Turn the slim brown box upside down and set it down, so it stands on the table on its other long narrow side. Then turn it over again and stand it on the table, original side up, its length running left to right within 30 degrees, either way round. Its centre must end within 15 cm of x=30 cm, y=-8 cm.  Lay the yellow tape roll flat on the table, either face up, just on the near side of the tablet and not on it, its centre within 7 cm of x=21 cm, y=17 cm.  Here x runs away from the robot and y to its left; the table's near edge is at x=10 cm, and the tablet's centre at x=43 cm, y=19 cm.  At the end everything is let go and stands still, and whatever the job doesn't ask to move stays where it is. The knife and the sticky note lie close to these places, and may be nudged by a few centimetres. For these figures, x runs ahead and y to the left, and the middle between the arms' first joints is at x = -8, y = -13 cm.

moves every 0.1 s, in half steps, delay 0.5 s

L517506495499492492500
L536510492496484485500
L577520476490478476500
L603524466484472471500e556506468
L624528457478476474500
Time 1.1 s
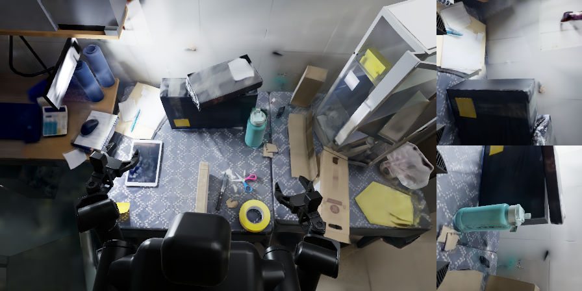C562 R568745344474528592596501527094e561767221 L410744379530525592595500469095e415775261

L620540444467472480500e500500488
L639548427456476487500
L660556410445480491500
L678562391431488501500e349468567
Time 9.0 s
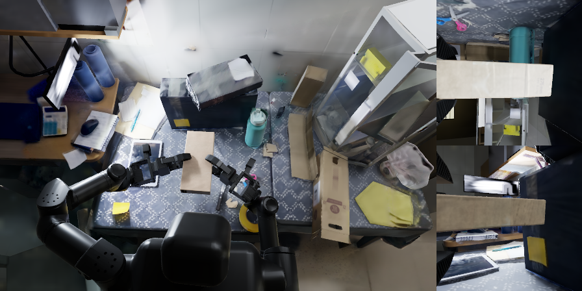C562 R485763373421499561499600501073e554775258 L473764371595500531500400500037e369718298

R502504500498500500464
R502504500498500500465
R502504500500500498465
R502504500
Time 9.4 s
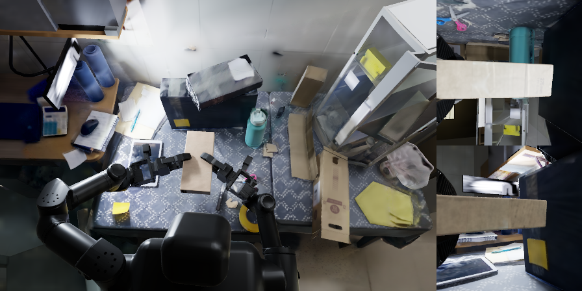C562 R484763374420499560499600501036e557774260 L472764371595500531500400500037e369718298

L502498500500500500528
L502498500500500500528
L502498502500500500526
L500502502500500500512
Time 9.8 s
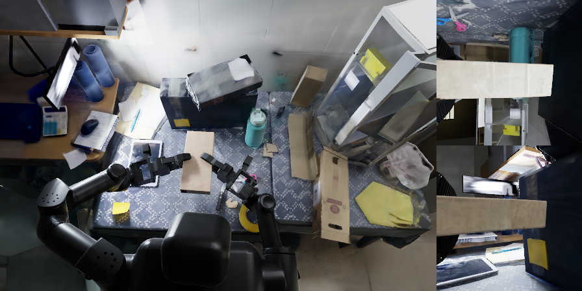C562 R484763374420499560499600501035e557774260 L472764371595500531500400500036e368718298

R500494500 L498504500
R500494500 L498506500
R500494500 L498506500
R500494500 L498504500
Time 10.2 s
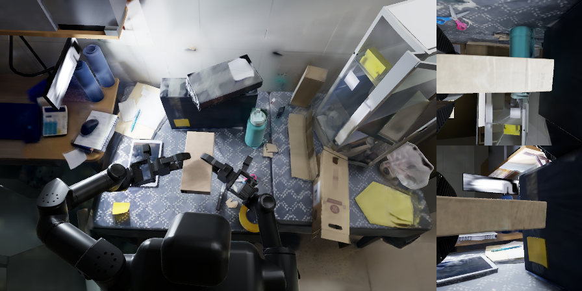C562 R484764374420500560501600500035e558774260 L473763371595500531500400500061e369718298

R500496502 L479504493500500500531
L460502485500498500531
R495500503502498488490e538488516 L431502475500488500525
R493502505504494476490e552482531 L418500458498480500510
R484504501511486457490 L430502456498472500500
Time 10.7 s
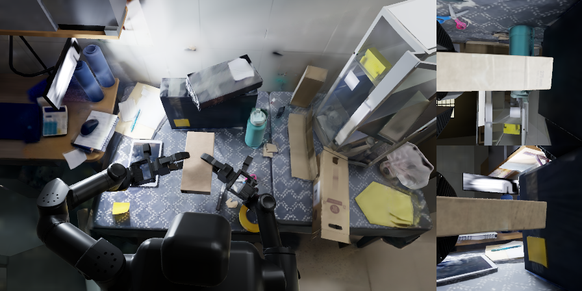C562 R484764374420500560500600500035e558774260 L473763371595500531500400500064e368717297

R479504503513484445490 L454500460500470500500
R483502507515484442490 L481498465498478498500
R483502507515482442490 L488500476498484498500
R483506507515482442490 L498498488500492500500
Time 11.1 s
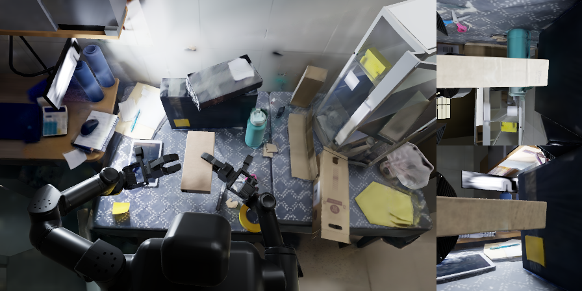C562 R484764375420506560508600501035e562772264 L460764367592500538500400500095e363715289

R485506508515482442490 L499500494
R485512508514484441490
R486514510514484441490
R484516510515482442490
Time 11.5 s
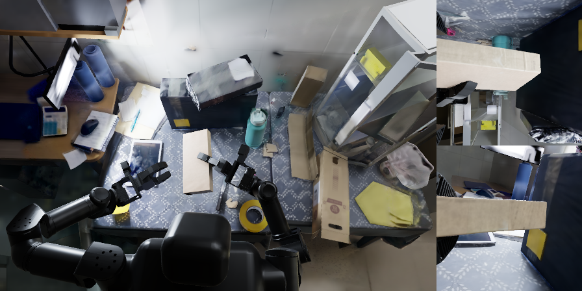C562 R481766376421534552546588513035e568766277 L453764361584500554500400500095e357713276

R486518510516482440490
R486526510514484439490
R484532510514484441490
R489542508512486449490
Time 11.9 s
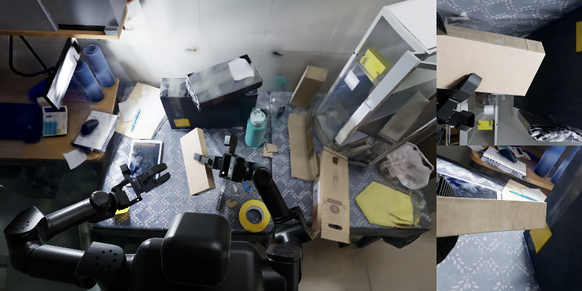C562 R478769377435559548575560527035e568758292 L453764360584500554500400500095e357713274

R492550509511488457490
R497552506506494473490e487478520
R498544502502498486490e500486510
R507526505501500492490
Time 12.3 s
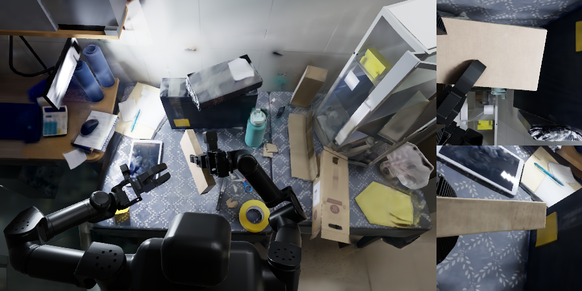C562 R475774379459577549589521541035e562749306 L453764360584500555500400500095e356713274

R506512503
R505502505
R506502503
R506502503
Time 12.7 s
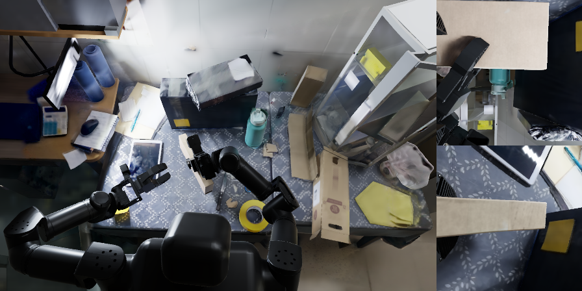C562 R473783380471581551588502547035e557745311 L453764360584500555500400500095e356713274

R506502503
R504502503
hold
R502506500
R502510500
R500512500
R498512498
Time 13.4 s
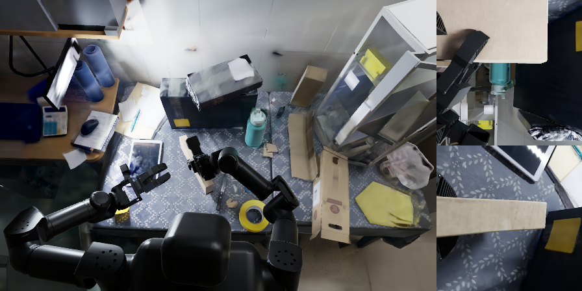C562 R474785380473582551588501547035e557744311 L453764360584500555500400500095e356713274

R498512498
R499514496e512492504
R499516496e514490504
R500510498
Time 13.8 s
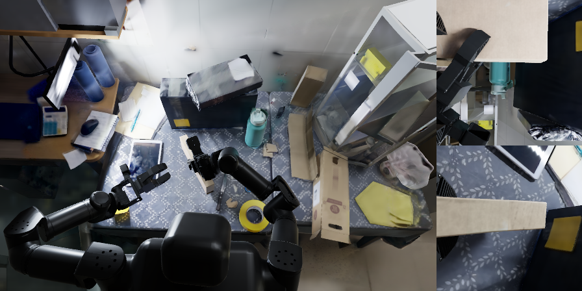C562 R474785381473582551588500547035e558744311 L453764360584500555500400500095e356713274

R498508500
R498510500
R498512500
R498512498
